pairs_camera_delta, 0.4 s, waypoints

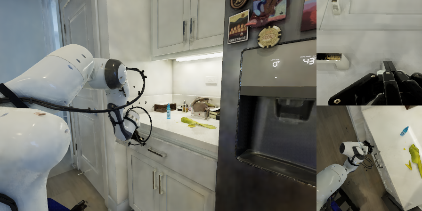R -109 272 1087, 46 68 57, -72 -10 69, 1. Camera 293, 0 -99 -16

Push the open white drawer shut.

position x=+10 y=+5 z=+8 rotation rx=+0.2 ry=+0.9 rz=+0.8 grip=+1
